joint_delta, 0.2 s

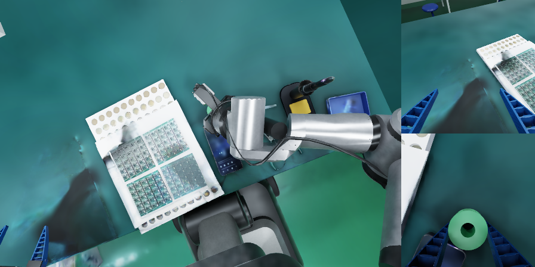R joints -37 -51 58 -111 146 -67 134, 352 -137 17, 31 14 -94, 41 -91 0, 54. L joints 29 24 54 -122 -87 -78 -37, 245 419 213, 76 -30 -58, -37 -93 -1, 101. Camera 280 -117 741, 4 7 -100, -39 -92 -8

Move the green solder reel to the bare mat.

R461488477516441488470491
